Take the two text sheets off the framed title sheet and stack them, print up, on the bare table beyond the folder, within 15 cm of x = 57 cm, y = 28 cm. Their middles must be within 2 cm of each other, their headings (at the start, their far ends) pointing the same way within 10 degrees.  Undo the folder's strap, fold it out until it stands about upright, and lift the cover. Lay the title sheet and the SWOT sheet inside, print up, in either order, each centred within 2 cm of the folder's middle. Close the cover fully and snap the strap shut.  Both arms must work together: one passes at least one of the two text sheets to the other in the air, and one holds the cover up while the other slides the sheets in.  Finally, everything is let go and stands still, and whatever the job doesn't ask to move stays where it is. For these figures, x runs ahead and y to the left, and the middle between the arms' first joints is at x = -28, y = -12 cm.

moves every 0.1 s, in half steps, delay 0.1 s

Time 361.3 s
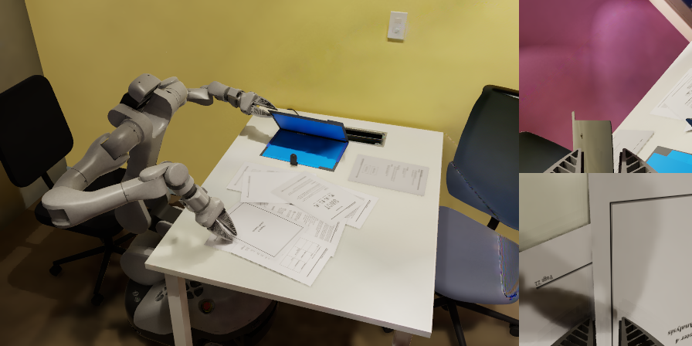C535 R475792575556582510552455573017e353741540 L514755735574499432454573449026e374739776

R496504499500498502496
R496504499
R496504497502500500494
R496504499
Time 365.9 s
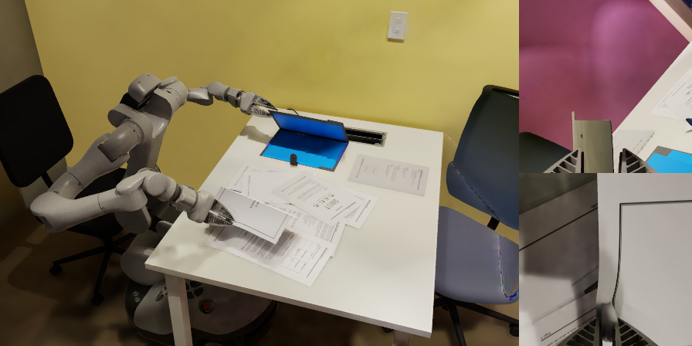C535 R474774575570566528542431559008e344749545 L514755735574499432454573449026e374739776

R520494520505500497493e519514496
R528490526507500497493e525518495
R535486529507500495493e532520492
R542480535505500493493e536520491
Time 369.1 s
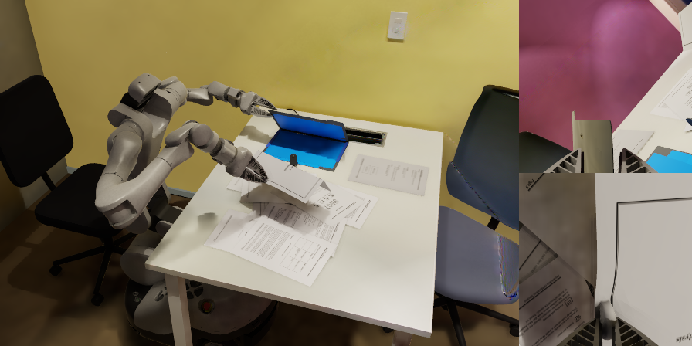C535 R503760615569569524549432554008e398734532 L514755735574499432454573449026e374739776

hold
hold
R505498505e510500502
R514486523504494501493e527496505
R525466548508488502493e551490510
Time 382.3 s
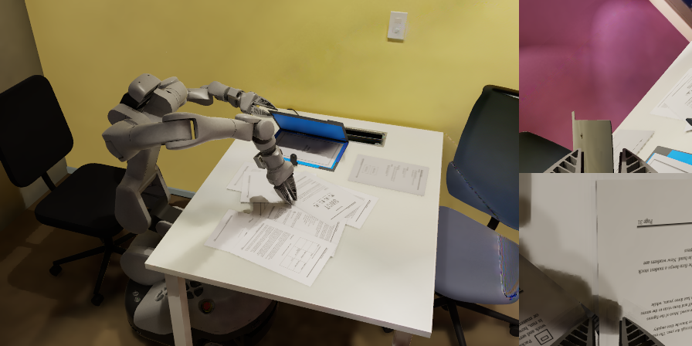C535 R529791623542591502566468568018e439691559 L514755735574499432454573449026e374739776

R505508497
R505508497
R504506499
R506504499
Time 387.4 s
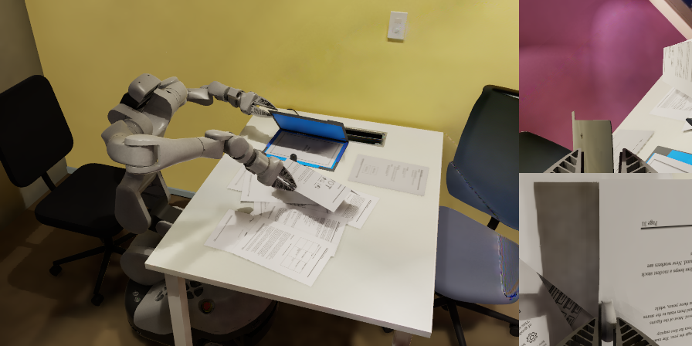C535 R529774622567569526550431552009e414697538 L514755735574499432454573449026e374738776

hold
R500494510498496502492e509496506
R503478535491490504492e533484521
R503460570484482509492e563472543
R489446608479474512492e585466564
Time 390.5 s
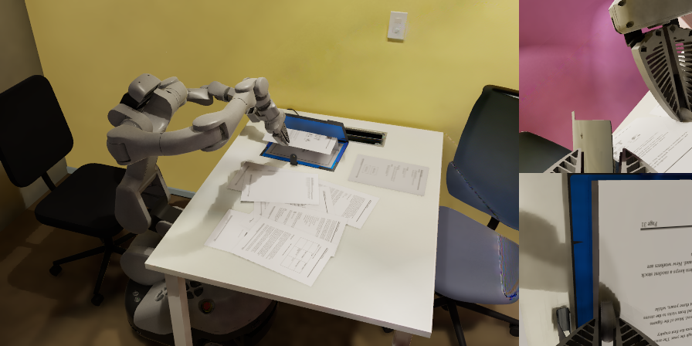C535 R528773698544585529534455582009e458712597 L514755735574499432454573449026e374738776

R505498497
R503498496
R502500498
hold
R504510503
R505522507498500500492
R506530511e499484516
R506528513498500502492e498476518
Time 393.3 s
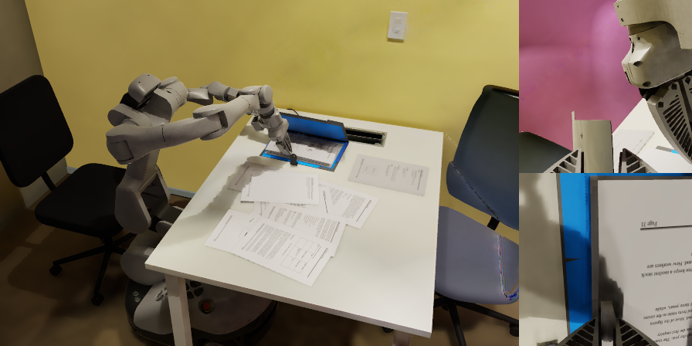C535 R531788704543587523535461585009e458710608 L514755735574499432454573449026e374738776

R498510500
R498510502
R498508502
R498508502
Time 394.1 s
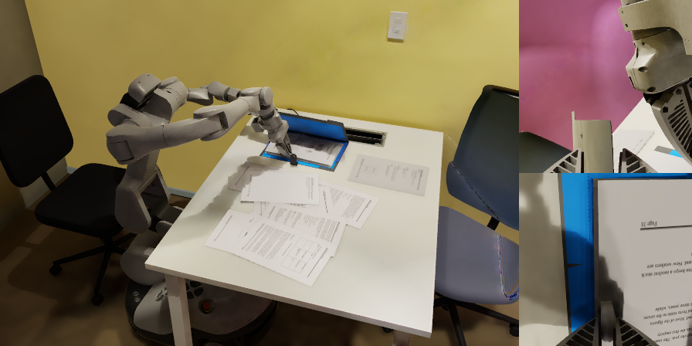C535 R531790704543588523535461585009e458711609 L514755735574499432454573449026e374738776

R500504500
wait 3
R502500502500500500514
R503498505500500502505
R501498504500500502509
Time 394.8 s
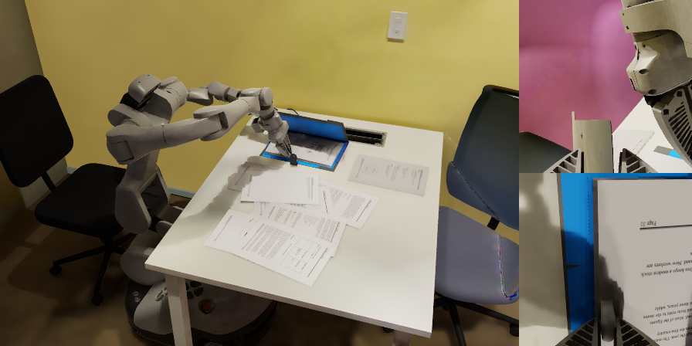C535 R531790705543588523535461585013e458711609 L514755735574499432454573449026e374738776

R497496506
R491494494
R487494481
R491494484
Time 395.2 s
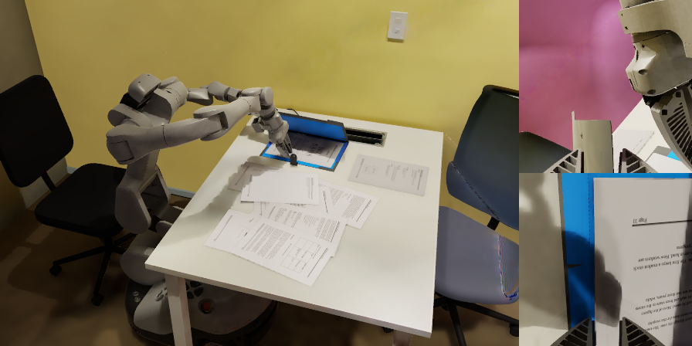C535 R531790704542588522535462585018e458711609 L514755735574499432454573449026e374738776

R494484489
R492476488
R494480491
R495478493
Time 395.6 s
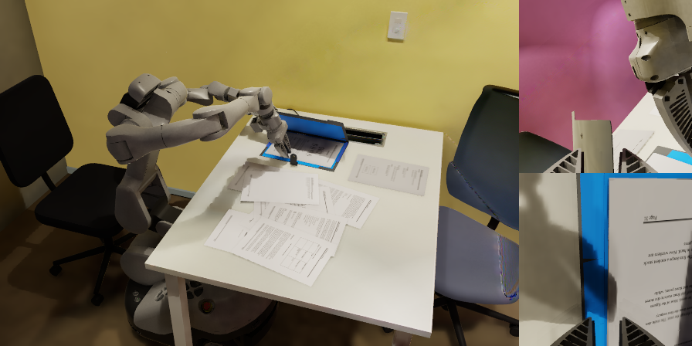C535 R529788701542588523535461585018e458709605 L514755735574499432454573449026e374738776

R493472493
R496468491
R496468491e496466491
R493470495e494464491
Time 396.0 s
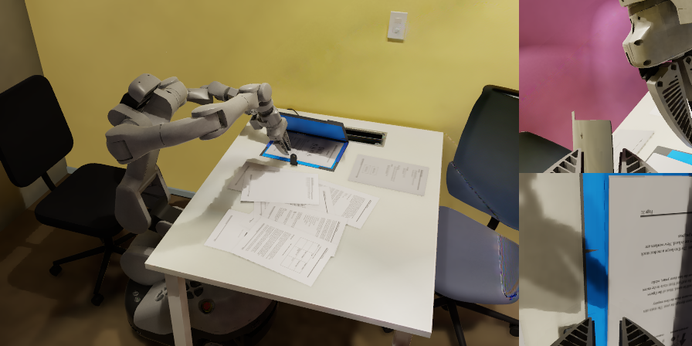C535 R529783699542588523536461585018e457706603 L514755735574499432454573449026e374738776

R496468491
R496468491
R493468493
R491468492
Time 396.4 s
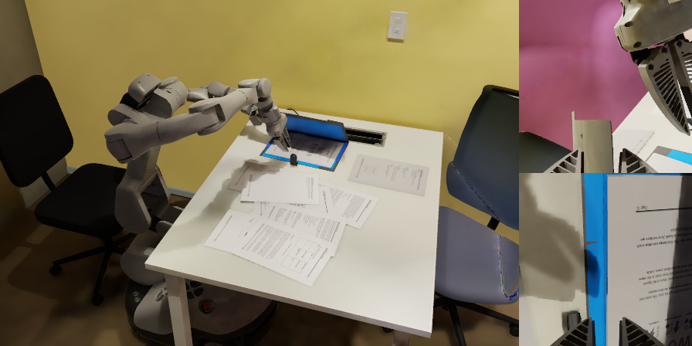C535 R528778697542588522535461585018e457701602 L514755735574499432454573449026e374738776

R493470495
R494482497e494476497
R496492501e496482499
R498494500
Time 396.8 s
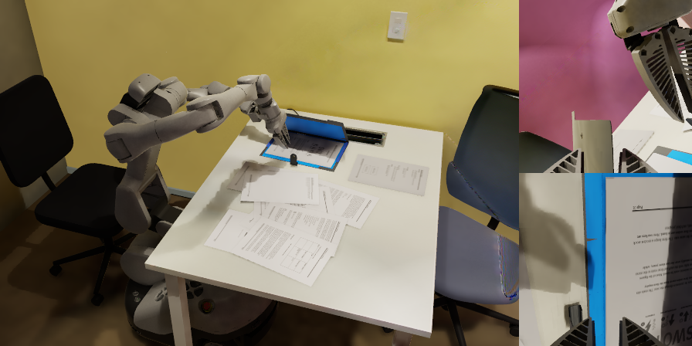C535 R528774696542588522536461585018e456698600 L514755735574499432454573449026e374738776

R495496503
R495498503
R496498501
hold
hold
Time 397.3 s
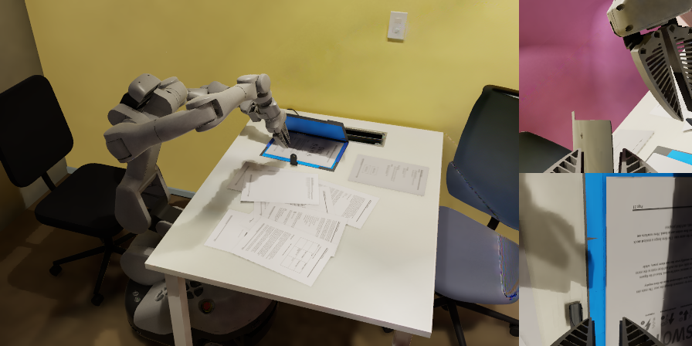C535 R527773696542588522535461585018e456697600 L514755735574499432454573449026e374739776

hold
hold
R499500496504500499482 L496508491505500497500
R496500491510500500482 L491516482511498494500
R497500485512502500500 L490516478514498493500
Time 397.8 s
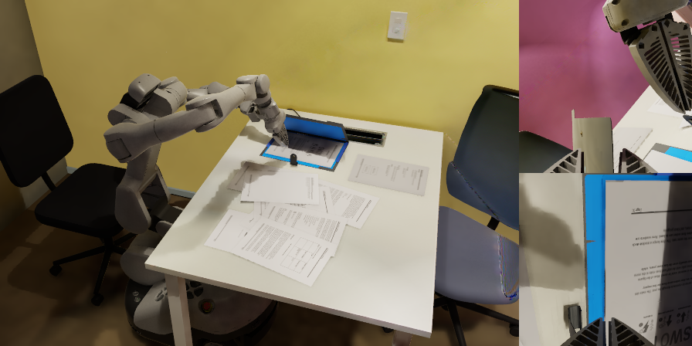C535 R527773696542587525535459585001e456697598 L514757734574500433455575451026e374739775

R495502483512502502500 L490514480512498492500
R495502483512502502500 L490514480512498492500
R498502489508502502500 L493506486507500495500
R498502489508502502500 L494508487507500495500
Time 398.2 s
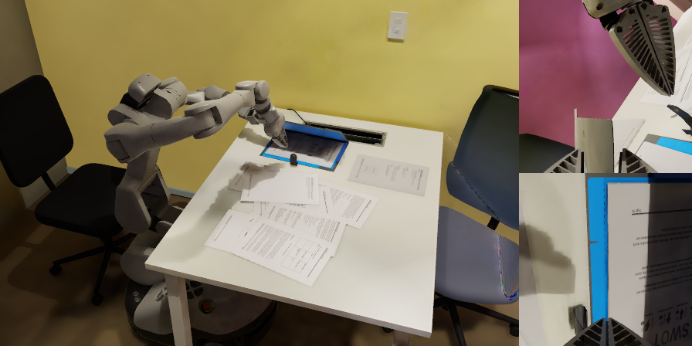C535 R526773694542585531535453581000e455698589 L512761730575503434459581457026e370742772

R494500489510500502500 L493518482513500494500
R495500485512502502500 L491520482514500493500
R495502485514502501500 L491518482514500493500
R495502485512502500500 L493514482512500492500
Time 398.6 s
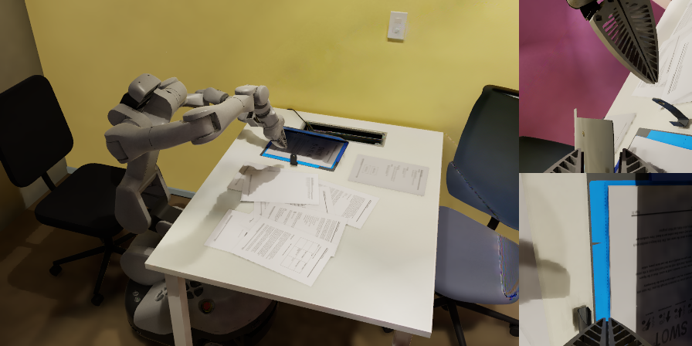C535 R525773692541583537536448577000e454700583 L511765727575507434462586465026e368745769

R505510483510502502500 L495516485512500492500
R516516483510500502500 L495520485514500493500
R520522482512500500500 L495520485514502493500
R522522480512502500500 L493520484514502493500
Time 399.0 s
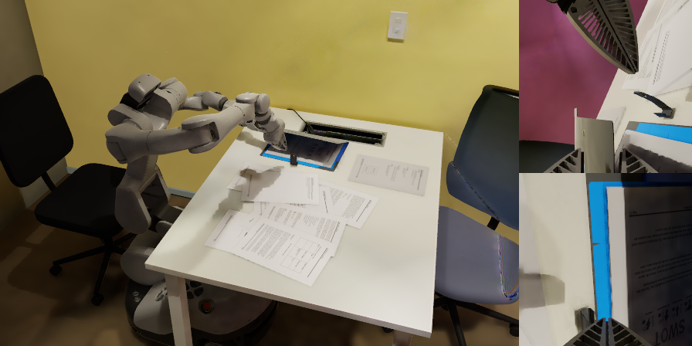C535 R525774689541580544536441573000e452703576 L509770725576510435466590474026e367749766

R516522483510502502500 L494518487512500492500
R515520485510500500500 L496518487512500492500
R520522482510500500500 L496520487512500492500
R518524479512502502500 L494520487514500493500
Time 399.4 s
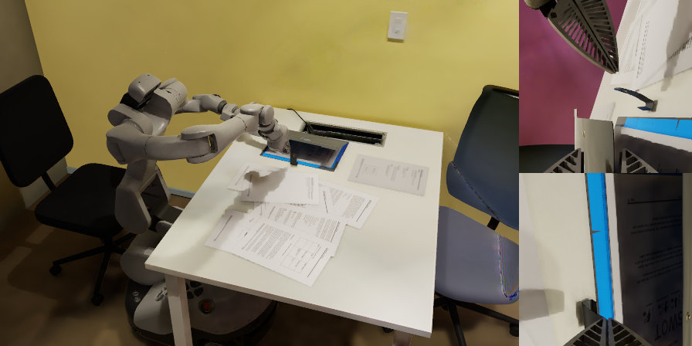C535 R529777687541576551536436567000e451709570 L509775723576513436470594483026e366754762

R520522480512502502500 L495522485514500493500
R518522481510502500500 L496518487512502492500
R513526494 L498514491513502498500
R509530506 L499514494517502505500
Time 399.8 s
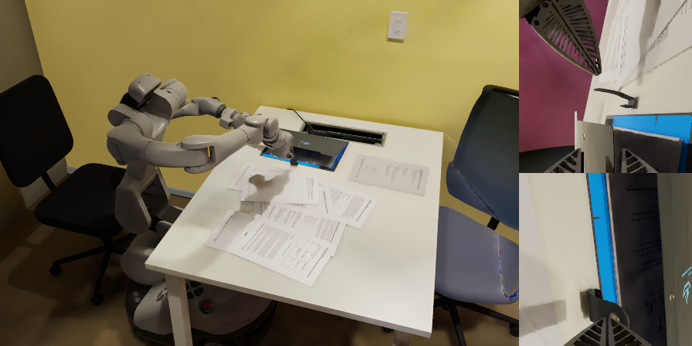C535 R532780684541572556537431562000e449714566 L508779720576516437474596493026e365757759

R507524507 L501512496517502505500
R504516503 L499516496519504506500
R504508499 L499522496523504509500
R505506497 L499522496524502513500
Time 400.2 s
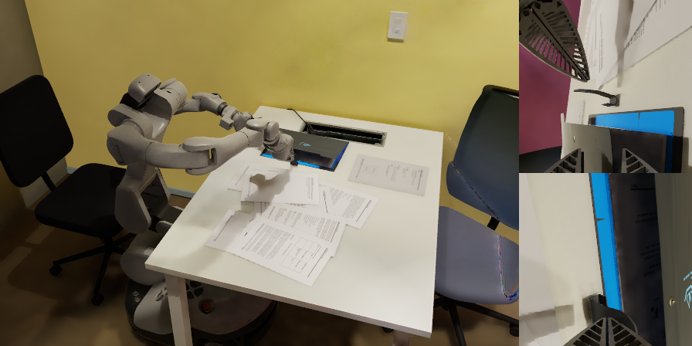C535 R532783686540572557537431561000e450716567 L507782719574527438470595506026e365754761

R505506495 L496520497525502517500
R505506495 L494518497525504519500
R505506497 L495516495525504517500
R502504498 L494514497521502516500
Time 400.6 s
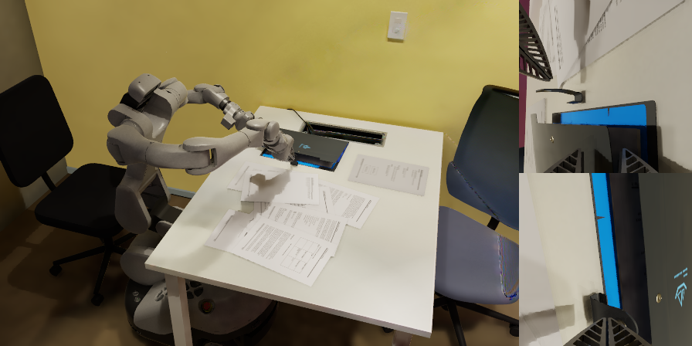C535 R533783686541572556537431561000e450717567 L507786719569546444459589523026e366747766

R500504498 L491508496515502515500
L490508498516502513500
L490510500516502513500
L490508500512502511500
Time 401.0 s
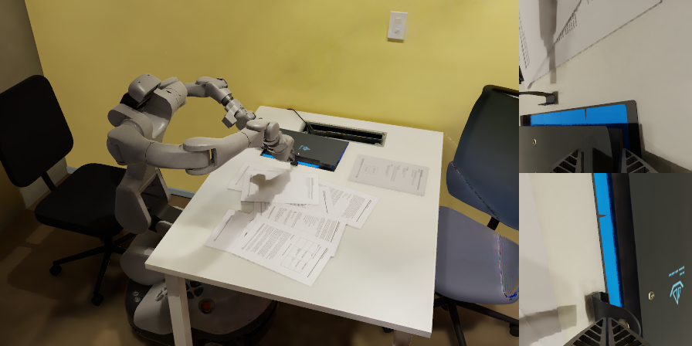C535 R533784685541572556538431562000e450717567 L505788719563560450451580534026e369740771

L490508500509502506500
L490506500507500504500
L491506502507500504500
L495504503506500503500
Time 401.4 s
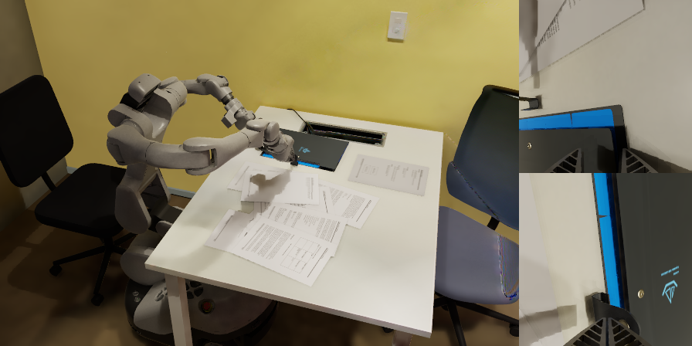C535 R533784685541572556537431562000e450717567 L503790719560565453448576539026e370736773

L497504504
L495502503
L493502505
L491502502
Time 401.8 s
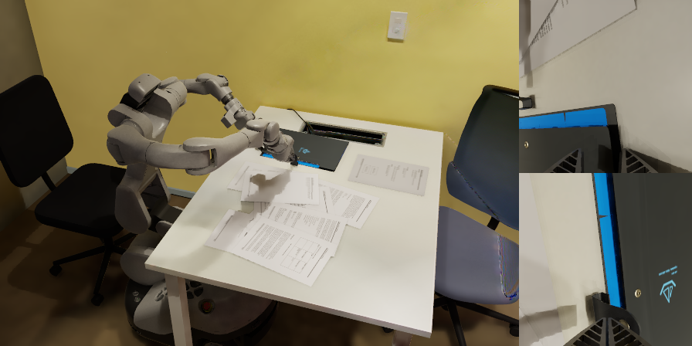C535 R533784685541572556537431562000e450717567 L503790720559567454447575540026e370735773

L493500503
L496500501
L496500501
L496498501
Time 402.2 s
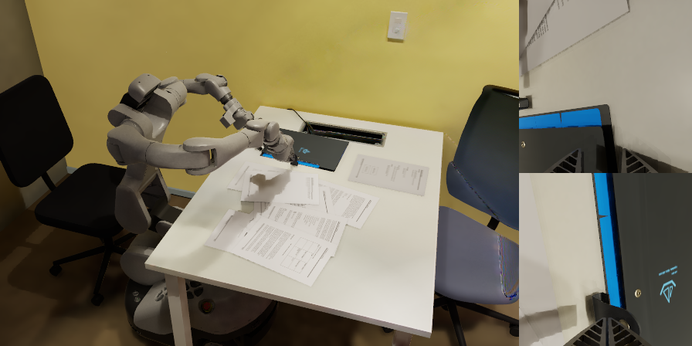C535 R533784685541572556537431562000e450717567 L502791720559567455447574540026e368735773

L496498501
L496498501
L494498501
L494498501
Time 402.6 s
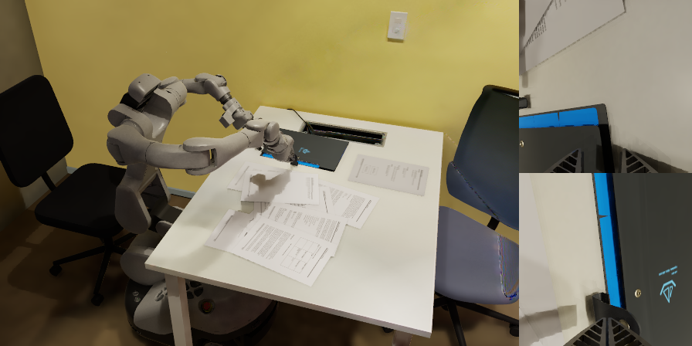C535 R533784685541572556537431562000e450717567 L501791721559567455447574540026e368735772

L494498499
L494498499
L494498499
L494498499
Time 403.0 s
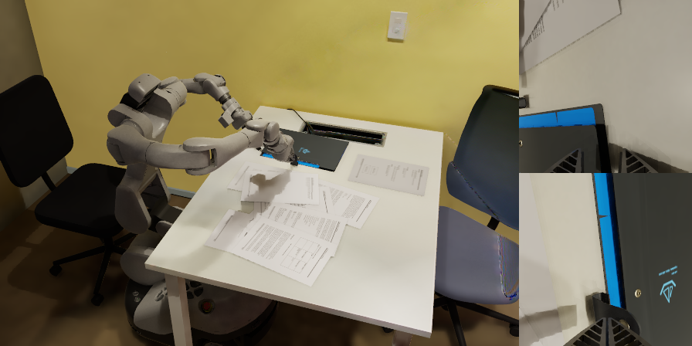C535 R533784685541572556537431562000e450717567 L500791722559567455447574540026e367735771

L496498499
hold
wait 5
R506498509
R512498521500498500500
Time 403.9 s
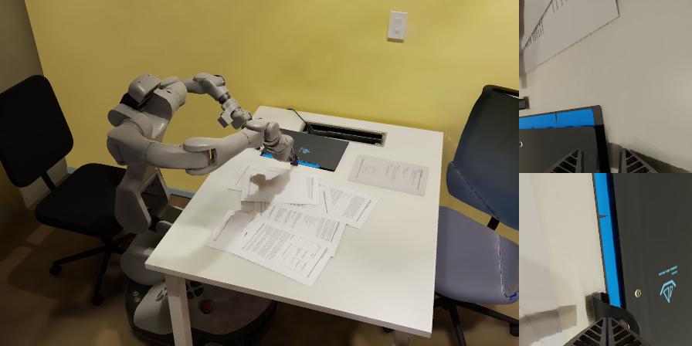C535 R533784686541572556538431562000e450717568 L499791721559567455447574541026e366735771

R513496529
R506496524
R503496517
R503494517
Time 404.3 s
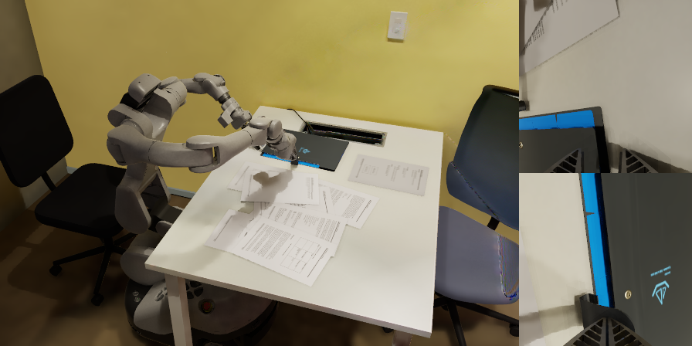C535 R536784689541572556537431562000e452717572 L499791721559567455447574541026e366734771

R504494521
R503496525
R505498527
R505500527
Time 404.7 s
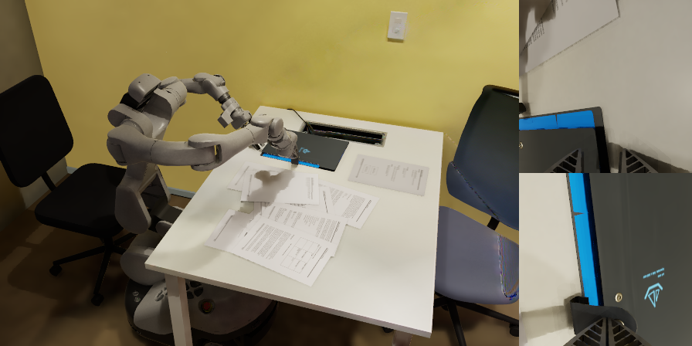C535 R537783692541572556537431562000e453718575 L499791721559567455447574541026e366734771

R500500518
R498502518
R502502519
R502502519
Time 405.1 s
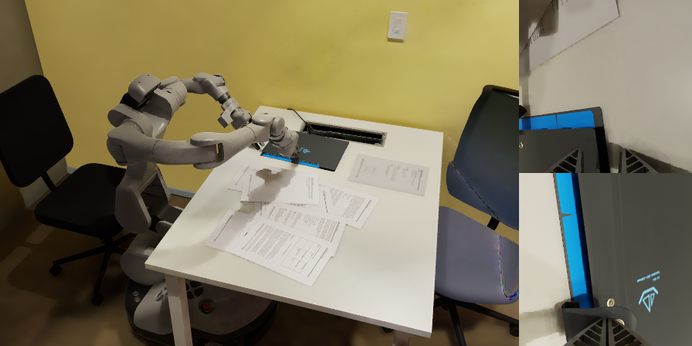C535 R538784696541572556537431562000e455719578 L499791721559567455447574541026e366734771

R501504516
R501506516
R501506515
R502504513
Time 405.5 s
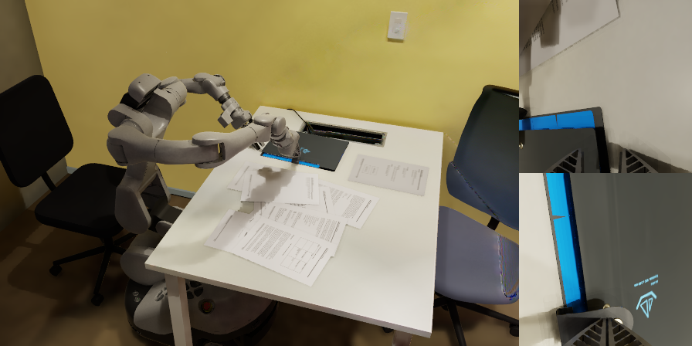C535 R539786698541572556537431562000e455720581 L499791721559567455447574541026e366734771

R500504510
R500506508
R500506508
R501506506
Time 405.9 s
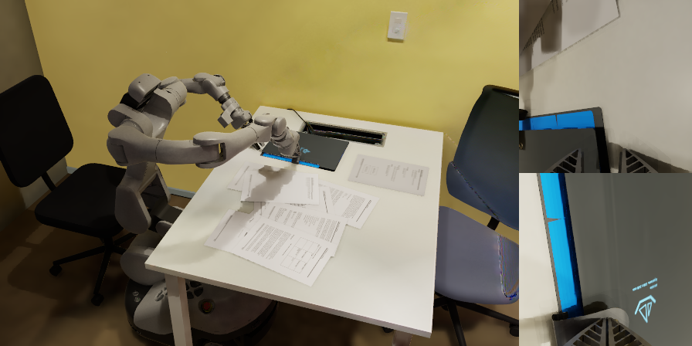C535 R540787700540572556537431562000e456721582 L499791721559567455447574541026e366734771

R501506506
R501506504
R501506504
R499506504
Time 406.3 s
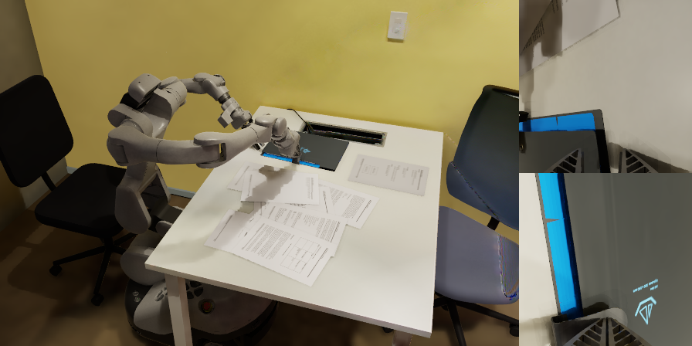C535 R540787701541572557537431562000e456721583 L499791721559567455447574541026e366734771

R499508504
R499508504
R498508502
R498508502
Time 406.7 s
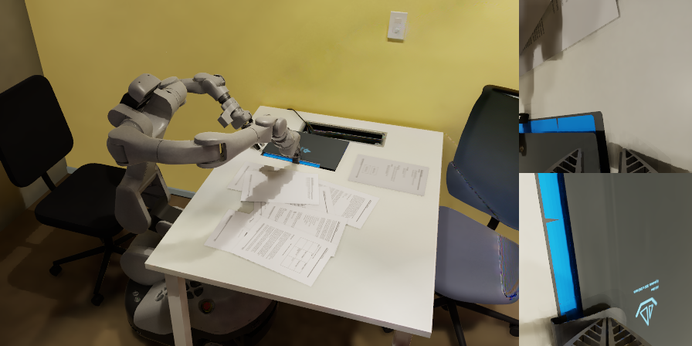C535 R541788701541572557537430562000e456722584 L499791721559567455447574541026e366734771

R498508502
R498508502
R498508502
R498510502
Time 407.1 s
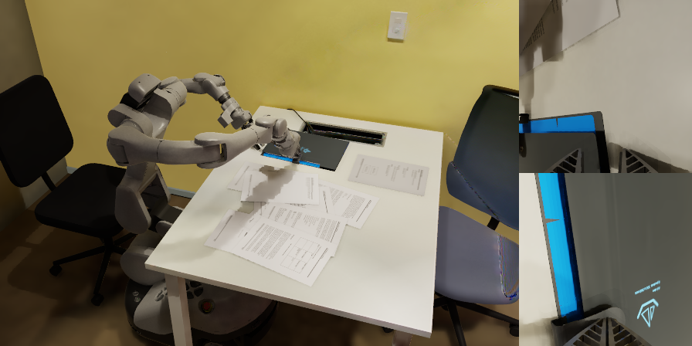C535 R541789702541572557537430562000e456722584 L499791721559567455447574541026e366734771

R500508502
hold
hold
hold
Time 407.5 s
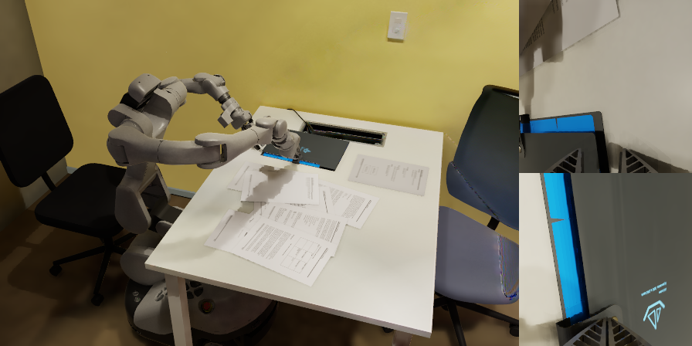C535 R541790702540572556537431562000e456723585 L499791721559567455447574541026e366734771

hold
R498488500 L496490501
R497476495 L491478502
R497468495 L489476504
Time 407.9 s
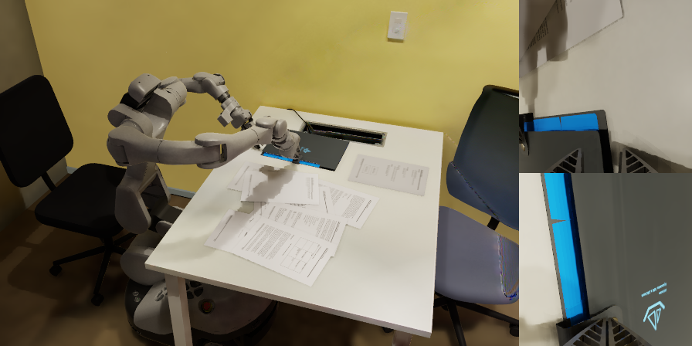C535 R540790702540572556537431562000e456722585 L499789722559566455447575540026e366734771

R499470496 L489482502
R495472493500500502518 L491486502
R492470488500500502518 L491488502
R492468488500500500513 L491488502
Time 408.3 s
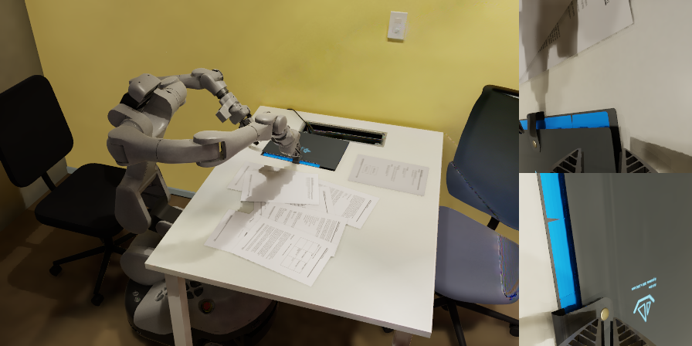C535 R540785700540573556537431563010e456720583 L498784722559566454447575540026e364731770

R493468486 L492486500
R493468484 L492486500
R495468485 L493488503
R498478491 L495494503
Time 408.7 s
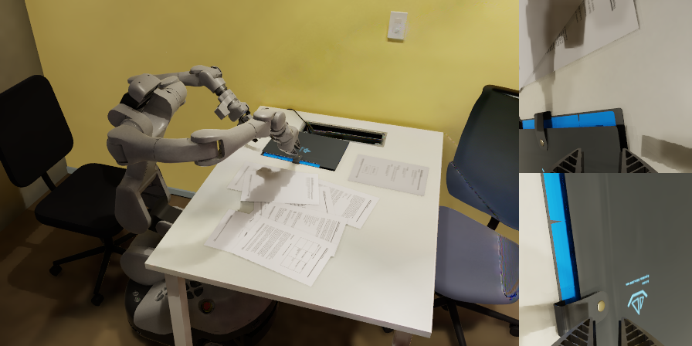C535 R538780697540573556537431563017e455717580 L496781723559566454447575540026e363729770

R498488498
R498494500
R498494502
R498494502
R500494502
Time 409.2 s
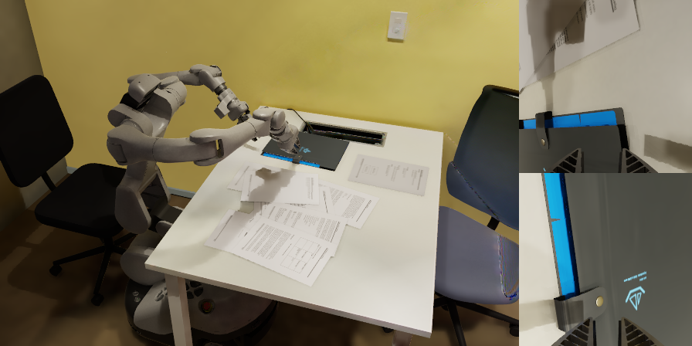C535 R538779696540573556537431563017e455716579 L496780723559567455447575541026e363728769

R500494500
hold
hold
hold
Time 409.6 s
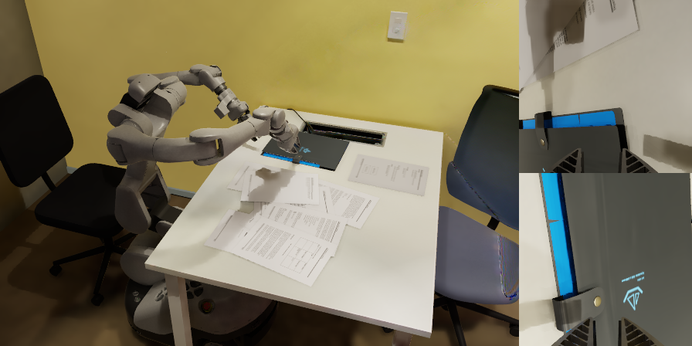C535 R538778696540573556537431563017e455716579 L496780723559567455447574541026e363728769

hold
hold
hold
hold
